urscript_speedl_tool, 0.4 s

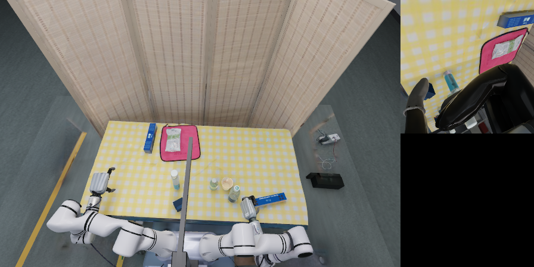R 344 1261 331, 54 74 40, -60 1 80, 62, tips -16 89 130, -25 140 137, -30 87 92, -42 91 72, -59 88 68. L -442 1145 425, 47 77 44, -5 -47 88, 98, tips 11 67 139, 22 155 138, 32 82 94, 39 80 74, 53 87 60. Camera 1418, 2 84 54, 100 -3 0

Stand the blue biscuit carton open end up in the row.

speedl(in_tool([-0.009, -0.008, 0.140, 0.31, 0.26, 0.40]), a=5) # right
rq_move(87) # right
set_thumb([0.000, 0.000, 0.000]) # right
set_index([0.000, 0.000, 0.000]) # right
set_middle([0.000, 0.000, 0.000]) # right
set_ring([0.000, 0.000, 0.000]) # right
set_little([0.000, 0.000, 0.000]) # right
speedl(in_tool([0.000, 0.000, 0.000, 0.00, 0.00, 0.00]), a=5) # left
rq_move(3) # left
set_thumb([0.000, 0.000, 0.000]) # left
set_index([0.000, 0.000, 0.000]) # left
set_middle([0.000, 0.000, 0.000]) # left
set_ring([0.000, 0.000, 0.000]) # left
set_little([0.000, 0.000, 0.000]) # left
